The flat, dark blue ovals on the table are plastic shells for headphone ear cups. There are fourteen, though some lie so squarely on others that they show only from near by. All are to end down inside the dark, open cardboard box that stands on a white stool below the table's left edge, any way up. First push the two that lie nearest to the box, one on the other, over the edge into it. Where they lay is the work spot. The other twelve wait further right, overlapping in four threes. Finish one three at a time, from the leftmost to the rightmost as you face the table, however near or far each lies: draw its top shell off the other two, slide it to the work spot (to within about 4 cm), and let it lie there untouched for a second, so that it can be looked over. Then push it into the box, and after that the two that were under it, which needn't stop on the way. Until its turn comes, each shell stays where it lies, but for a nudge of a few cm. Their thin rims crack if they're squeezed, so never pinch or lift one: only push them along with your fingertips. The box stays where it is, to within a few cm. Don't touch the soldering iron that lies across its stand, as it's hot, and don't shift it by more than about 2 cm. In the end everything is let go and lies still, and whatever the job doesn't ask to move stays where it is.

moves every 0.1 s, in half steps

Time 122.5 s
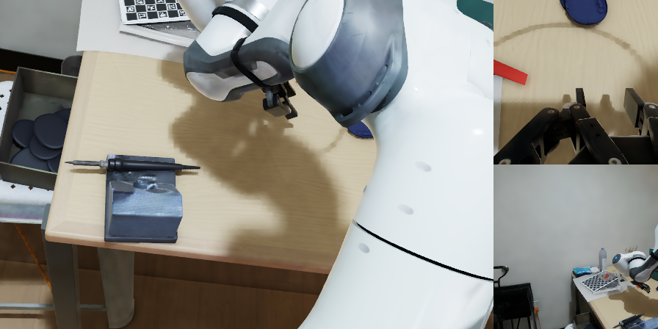C555 R582707417568574501502499400043e560581328

R583474506501496502500
R592472507502496499500
R578472508
R581472511502496499500
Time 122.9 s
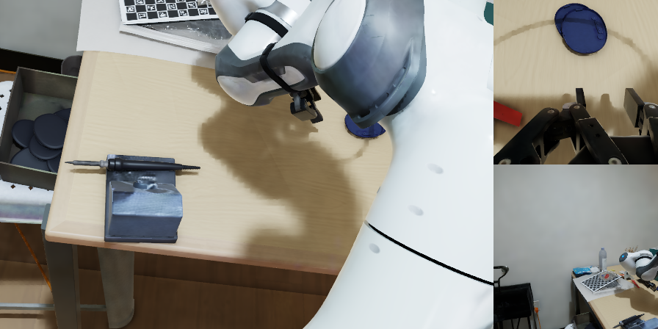C555 R594706417567574499499500400043e565581327

R581474513500496500500
R591472516500498500500
R576474517
R581480517
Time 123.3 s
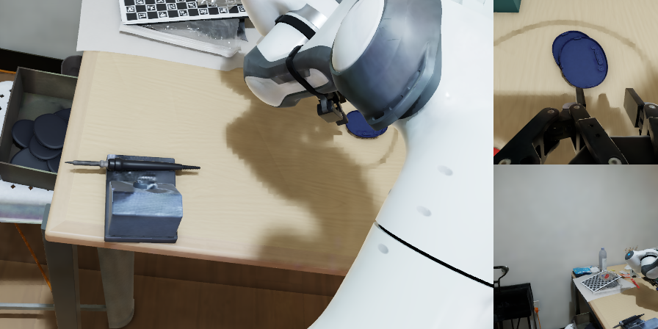C555 R606705417568574498497500400043e569581326

R583486519501498502500
R592488520
R577492520
R580500522501498502500
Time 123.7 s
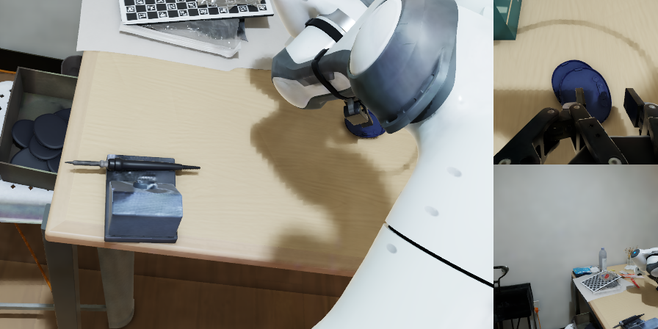C555 R618704417568574496495500400043e573582326

R582508521
R591512523501500502500
R574512523
R572514524
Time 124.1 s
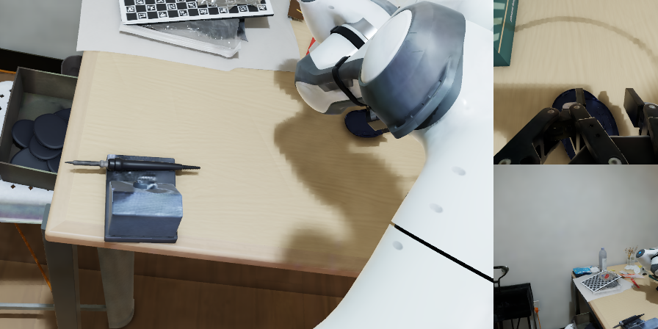C555 R630706417567574495492500400043e577586326

R562516525
R558516524501496502500
R551512524
R540514521
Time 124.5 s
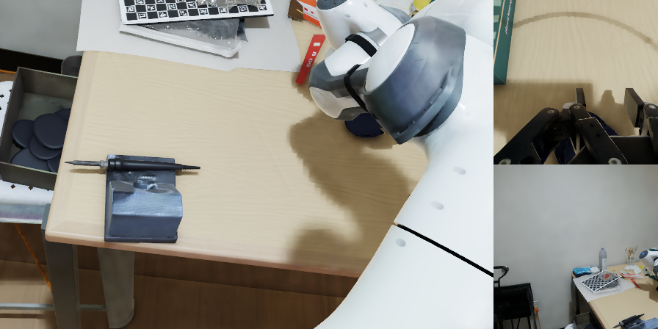C555 R637710418567574494491500400043e580590327

R527516521
R519516521501496502500
R515514521
R515506521
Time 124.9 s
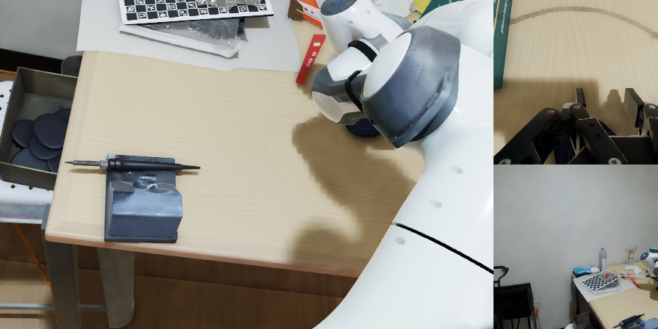C555 R639713418567574493491500400043e581594328

R510504518
R505504517
R503506516500494500500
R503502518500494500500
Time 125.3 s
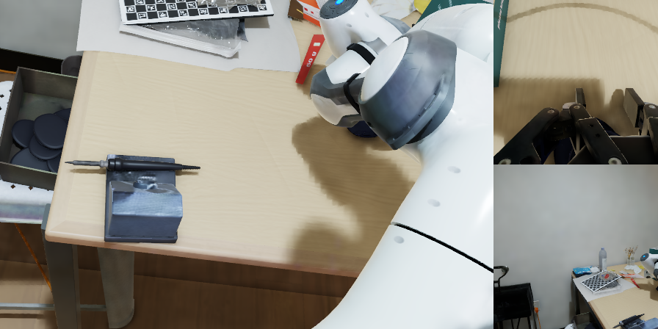C555 R639715418566575493490499400043e581596328

R503498518502494499500
R504492520502494499500
R506488519502494499500
R505488517501494498500
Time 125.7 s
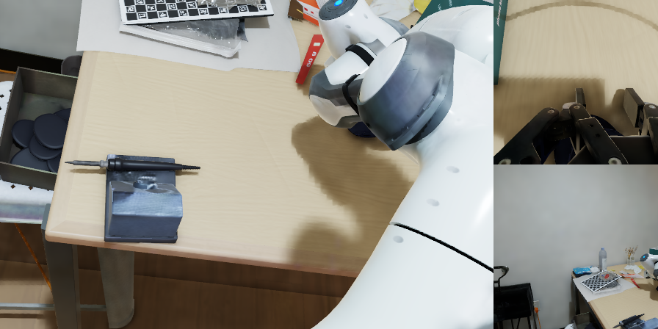C555 R639716419566575493490500400043e581596328

R505490517501494498500
R504490513499494498500
R505494509
R504496505
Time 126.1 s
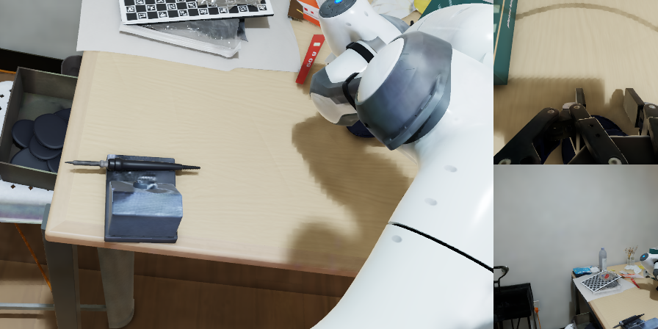C555 R639715421567574495492500400043e581596328

R502498501
hold
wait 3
R498508499
R496518499
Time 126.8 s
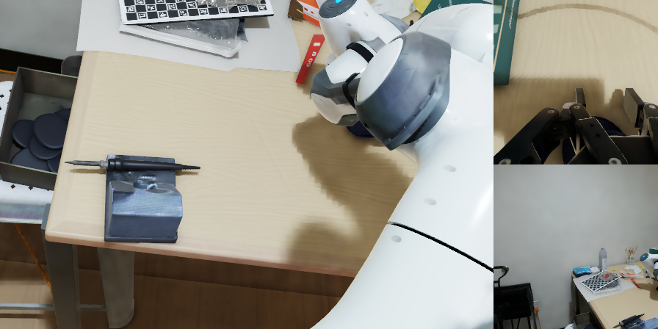C555 R640715421567574495493499400043e581597329

R480520498
R470520499
R456514499
R444514494
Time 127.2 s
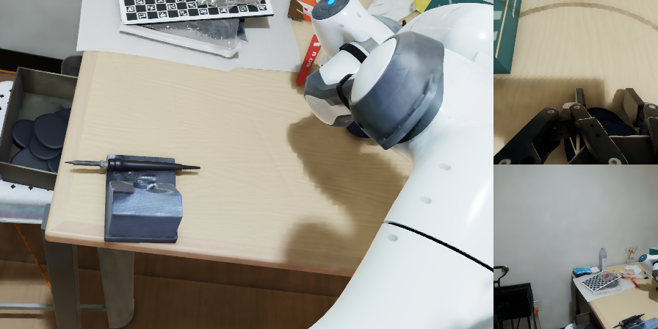C555 R637716422567574496495499400043e580597329

R435512486
R431510479501506502500
R421506474501506502500
R413504468499508502500
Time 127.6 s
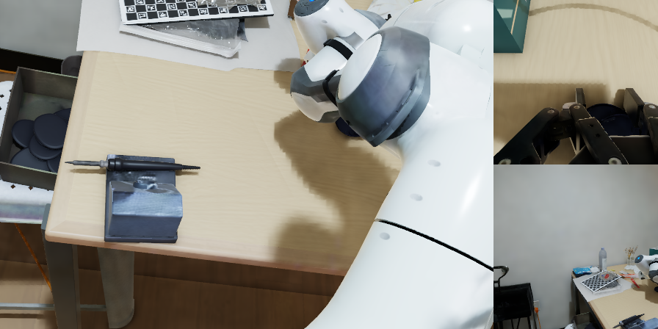C555 R631716424568573498496500400043e576597330

R394500468499510504500e468462499
R369500467499510504500
R363504469499510504500
R371506466499510502500
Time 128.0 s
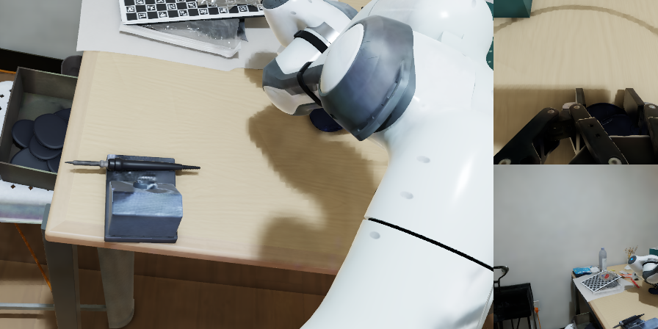C555 R616716425568573498497501400043e571595332

R408510465499512502500
R414512466497512505500
R403514463497514505500e473488502
R403514463497514505500
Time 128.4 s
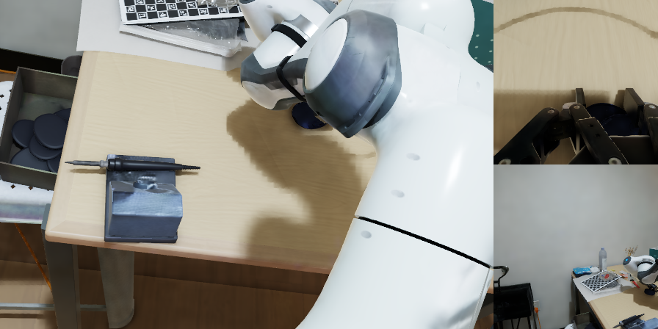C555 R606716426568573498497501400043e567595333

R392516468497512505500
R395516469499510504500
R420514470499510504500
R415512474499510504500
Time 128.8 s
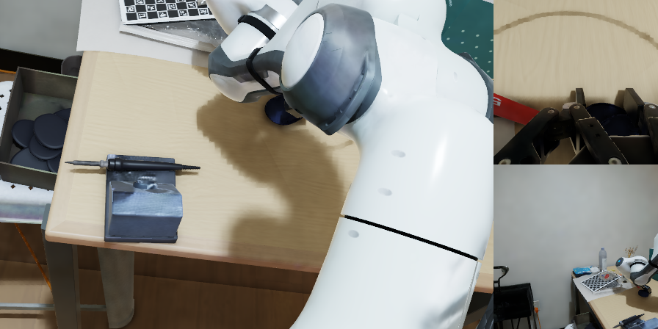C555 R594716426569573498497501400043e562595334

R409510475497510505500
R423504475497510505500
R414504480497510505500
R410502486499510504500
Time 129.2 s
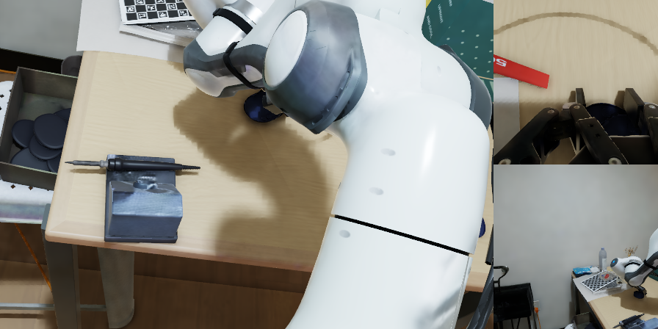C555 R583716426568573499497500400043e558595334

R429506486499510502500
R424510492499510502500
R419512495498508501500
R434516495499508502500
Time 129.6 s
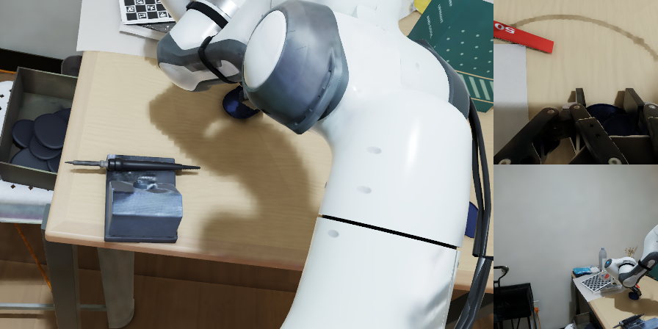C555 R572716427568573499498501400043e553596335

R424520496499508502500
R413524497499506502500
R427526495499508504500
R416524492497506505500
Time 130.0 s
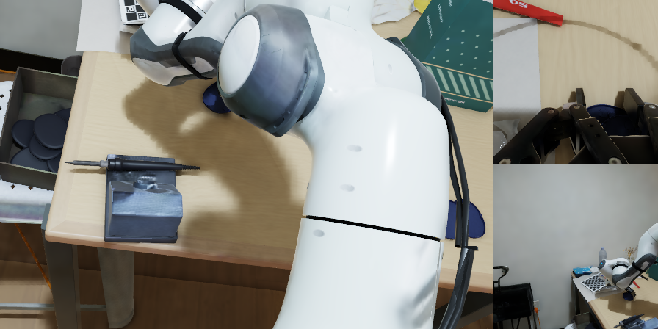C555 R563716429569573501501501400043e548599336

R409530490497504505500
R423530488497506505500
R414534486497504505500
R406534487497502505500
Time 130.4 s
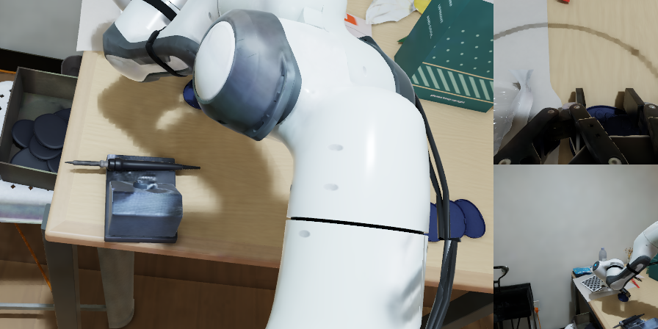C555 R553716431569572503503501400043e543601336

R422536484498504507500
R411536483498502507500
R392540483496498507500e461540502
R392538483496498507500
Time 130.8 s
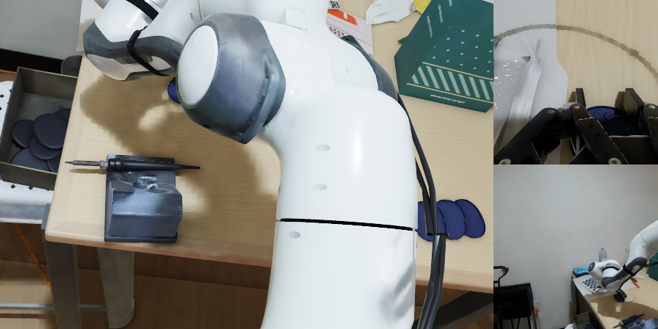C555 R544716431569572506507501400043e540603336

R390538481496496507500
R396534481496496507500
R423532482496498507500
R413530481496496507500e470526499
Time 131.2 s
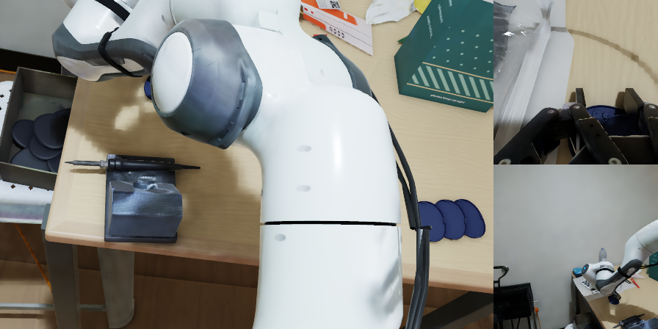C555 R534716431569572509512501401043e534604335

R387530480496492507500
R402534480496494507500
R406538479495492506500
R409536477495490506500
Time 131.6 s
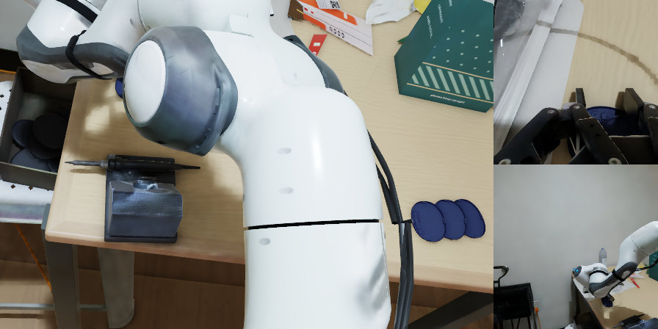C555 R520716431568572514519501402043e528606334

R429534480494494506500
R420532476494492508500
R411534475496490507500
R428538476496494507500
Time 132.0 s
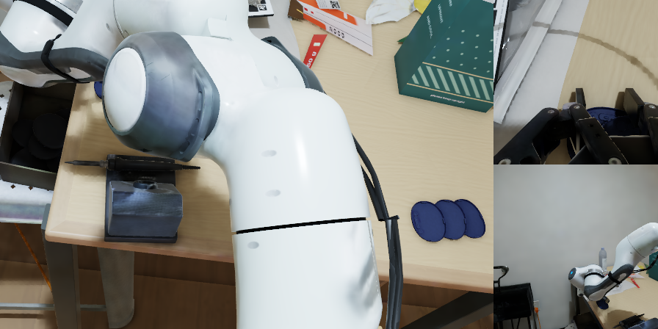C555 R510716430567572518525501403043e524607333

R427538474496494507500
R427542474494494508500
R427538474495494510500
R427536472493494512500
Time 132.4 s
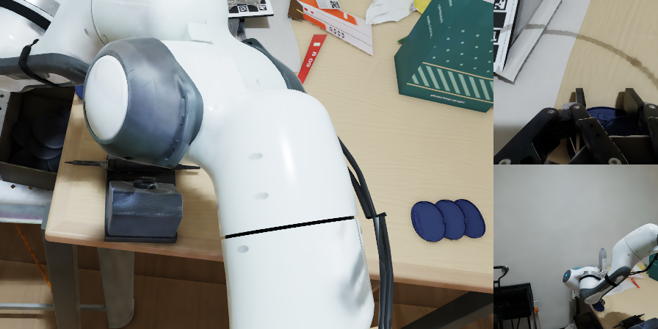C555 R501716429566572522530501405043e521608332

R431540471493494512500
R437538471493496512500
R446536473493496512500e494516500
R439534471492496515500
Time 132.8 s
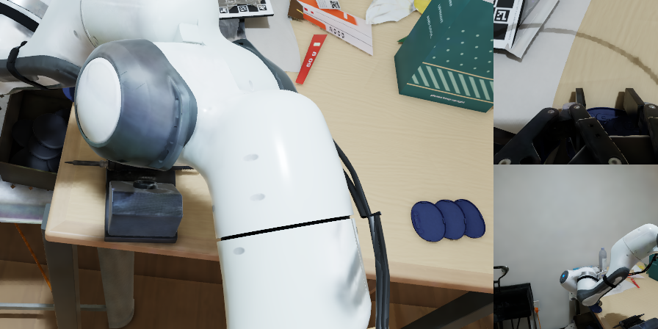C555 R495716428564573524534501406043e519608331

R445528471493498512500
R456530474493500512500
R465528475493502511500
R470532476493502511500
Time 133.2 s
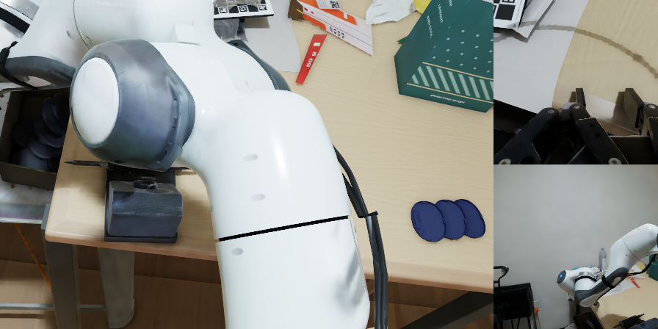C555 R490716427561575525536501407043e518608331

R469530474493502511500
R467528473493502511500
R468528472493502511500
R473528473493504511500
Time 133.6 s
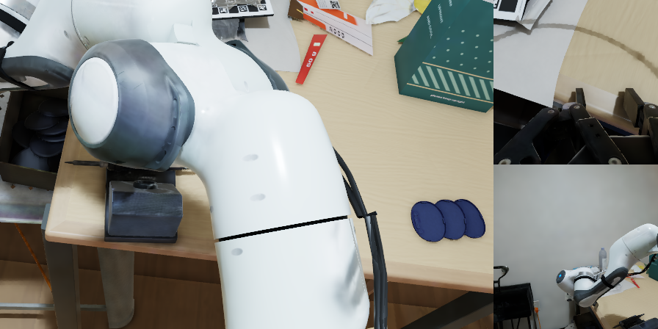C555 R488716426560576525537501407043e518608331

R480526475493504511500
R484524476492504509500
R484520476492506509500
R500500500500500500500
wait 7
R502476499
R504454499498502501500
R538432488497512503500
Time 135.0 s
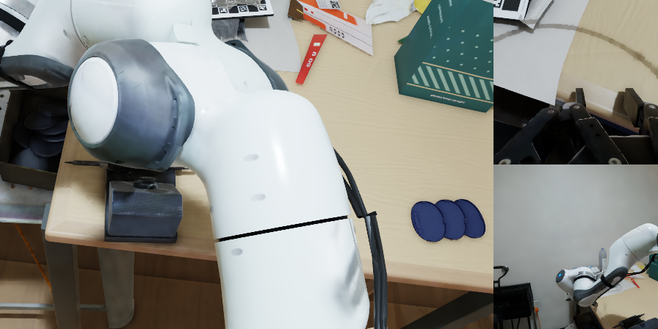C555 R487715427560576526537502407043e518607331

R572414476494522506500
R598426460490530509495
R613446445489534512495
R612464435491534511495
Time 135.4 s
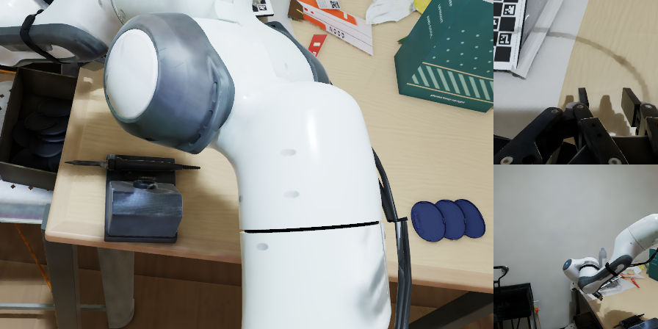C555 R500707427559579517526501403038e525600332

R581478436494526508500
R572484434497524509500
R570486435497524511500
R580484434498528513500
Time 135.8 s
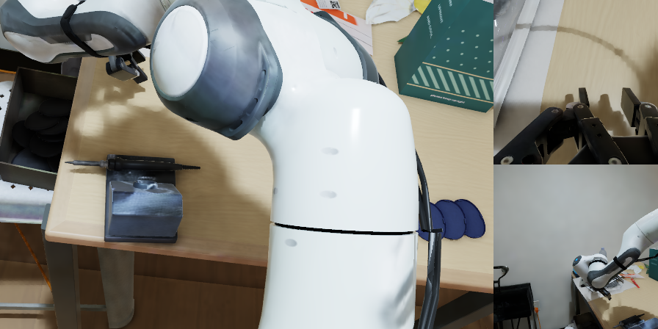C555 R512707423558581509515500401037e534593332

R567480444497524511500
R571478445500524513495
R572478442500526513495
R579480436500528513500
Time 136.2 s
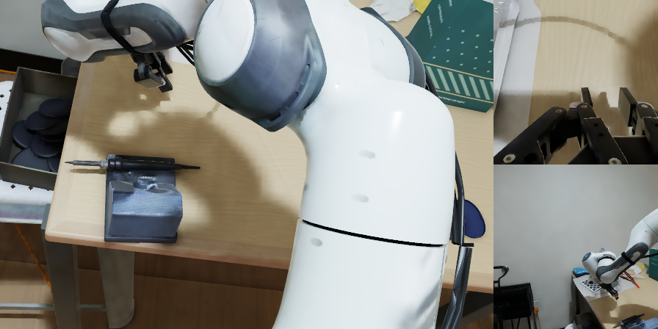C555 R524707420554584502504500400032e542588332

R564480443499524511500
R566478442500524513500
R568478442502526512500
R575478437502530512500
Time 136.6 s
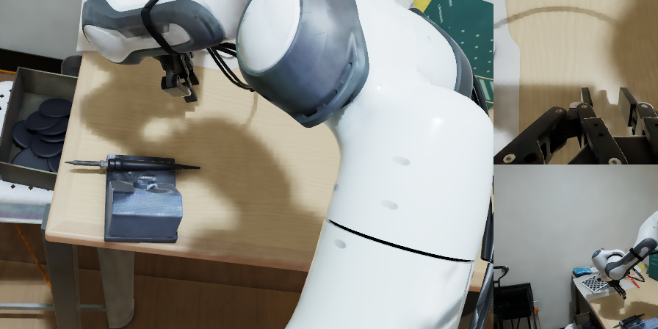C555 R536707416550587496493500400032e550584330

R560478444501524510500
R562478443501524510494
R564478443502526512494
R572478440502530512500
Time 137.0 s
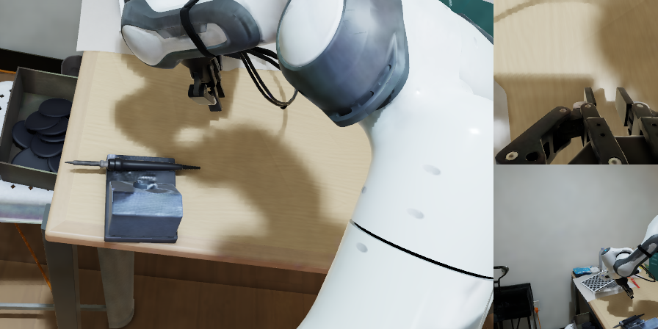C555 R547707412545589492482500402026e557580328

R557478447503524510500
R561478446503524510500
R562478443503526511500
R572478440503530511500
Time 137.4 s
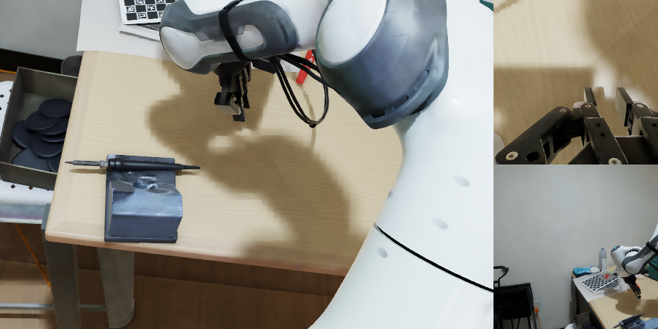C555 R558707409540591488471500404026e563577325

R558478449503524510500
R561478448503524510495
R563480447505526509495
R570480443505528509500
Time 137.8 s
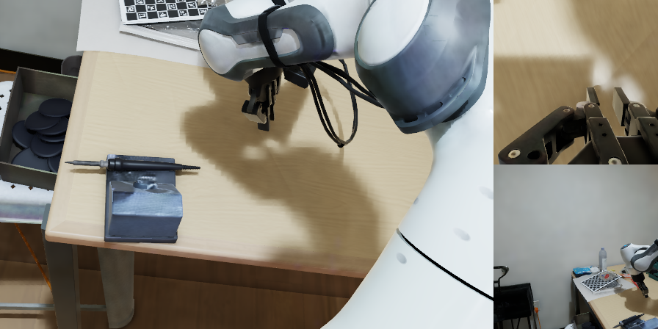C555 R570707405534593485461500408021e570574322

R556478450504524507500
R560478448505526509500
R561478448505526509500
R569478445505530509500
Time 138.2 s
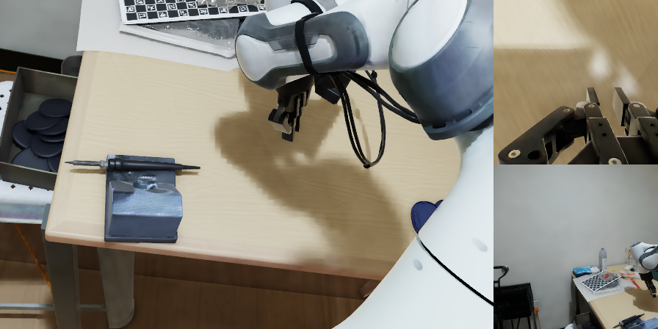C555 R581707401529594484451500413021e575572318

R554480452504524507500
R556480451505524509495
R556480451505524509495
R566480449505526509500
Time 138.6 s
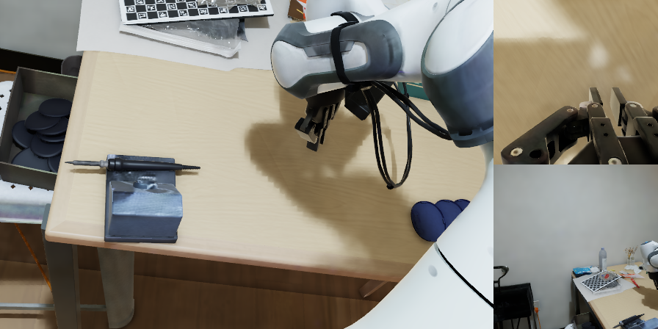C555 R592707397523596483441501419016e581570315

R551480455504522507500
R555480454505522509500
R557480453505522509500
R566480450507524510500
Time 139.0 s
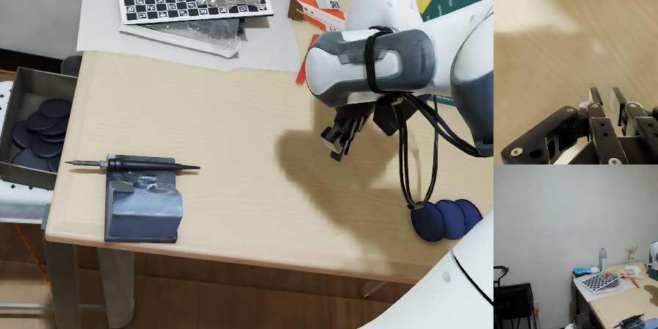C555 R604707394518597484432501427016e585569311

R550480458505518509500
R551480455505520509494
R554480456507522508494
R561480454507524508495
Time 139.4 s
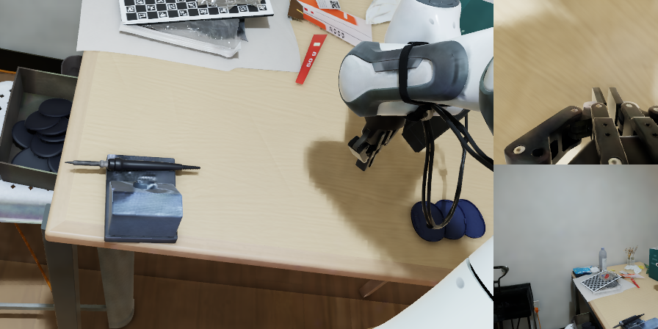C555 R615707390513598486424501435010e590569307

R546480459506518506500
R550482458506520506500
R552482459507522508500
R562482456507526510500
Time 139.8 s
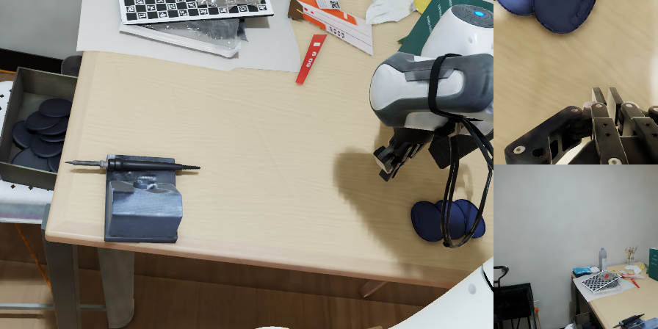C555 R626707386510599488417501444010e594569304

R545482463507520508500
R552482465508520506495
R553486469508520506495
R563488468509524508500
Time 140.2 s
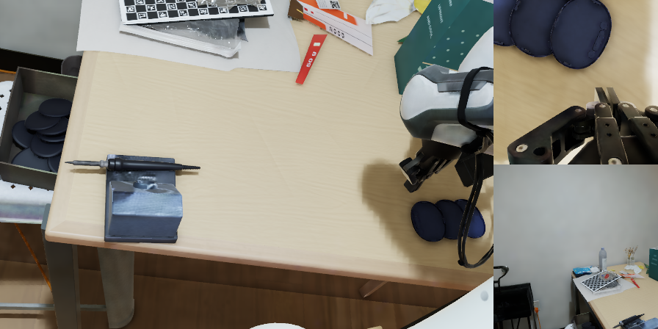C555 R637707381507599491412502453005e598569300

R547488475508518506500
R552494478510520505500
R556504479511522503500
R558510478511522503490
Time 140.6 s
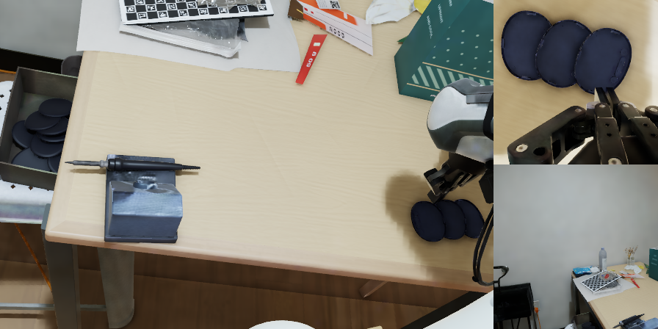C555 R647706377506600495407504462004e601569297

R542510485509518503496
R534514490507518504496
R527514494507516504500
R526512496507516504500
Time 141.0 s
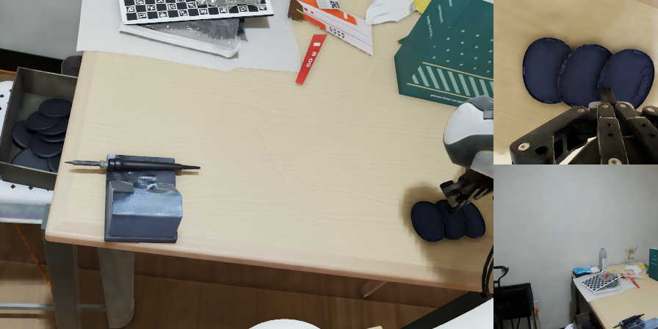C555 R655708374506600498405505469000e604571295

R522512497507516502500
R516514497507514502500
R506516500505512503500
R501516502503510503500
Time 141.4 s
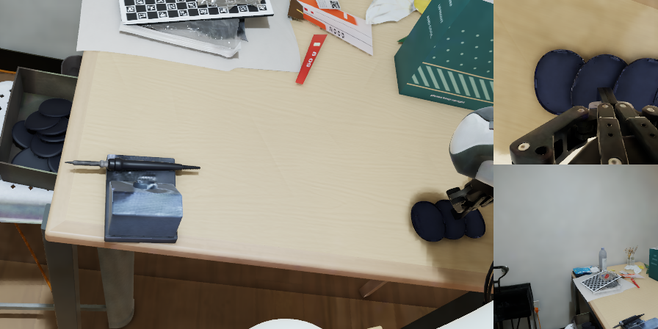C555 R659711373507600500404507473000e605573295

R497514503503508503500
R495514506503508503500
R495516504503506503500
R493514504501506504500
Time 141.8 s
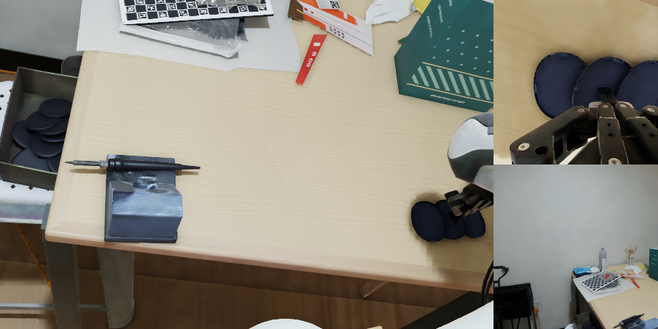C555 R659713373506600501404506474000e606574295

R493510504501506504500
R493504504501506502500
R493500504
R493498504
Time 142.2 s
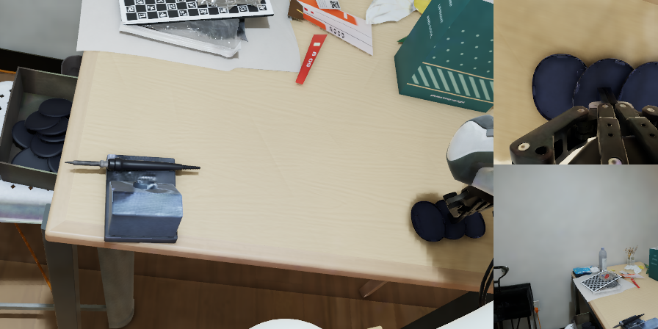C555 R660714373506600501404506474000e607575295

R493498504
R493498504
R493498504
R492498502
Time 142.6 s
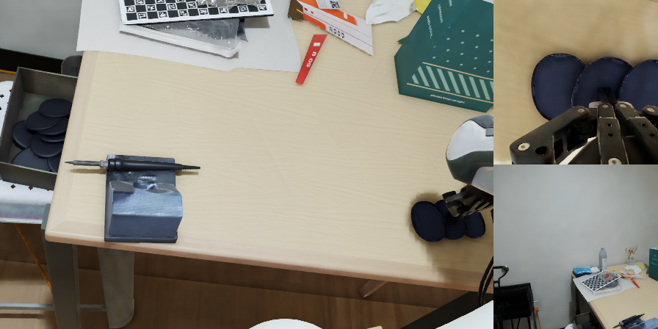C555 R659714373506600501403506476000e607575296

R494498502
R496498501
hold
hold
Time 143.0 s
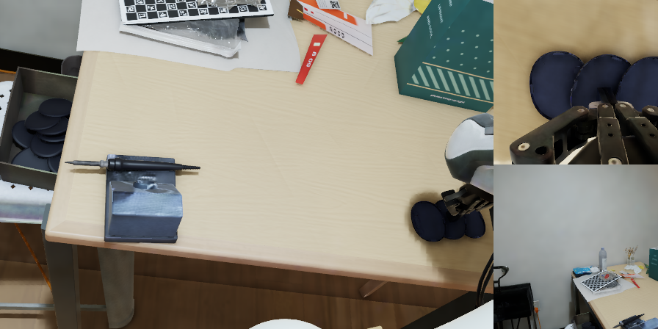C555 R659714374506600501403506476000e607575296

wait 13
R499504496
R499512496
R499518496
R499526496
R494530495500498500514
R490528495500498500513
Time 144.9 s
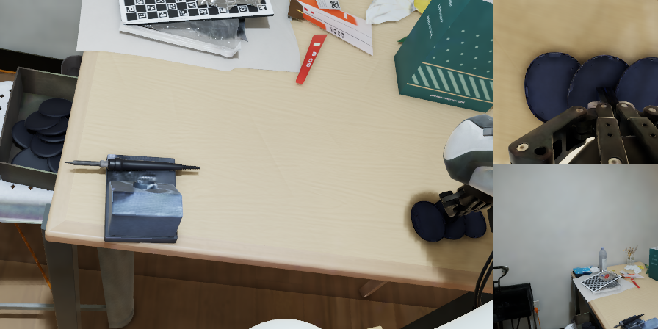C555 R658715373505600501403505477007e607576296

R488524495500498500524
R485524492500498500514
R488524493500498500525
R494524494500500500517
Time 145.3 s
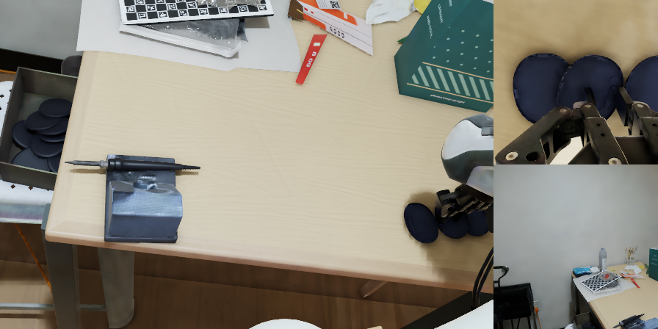C555 R657716373504600501403505476029e607576296

R498524494501500498526
R503524495501500498520
R503524497501500498511
R504522499
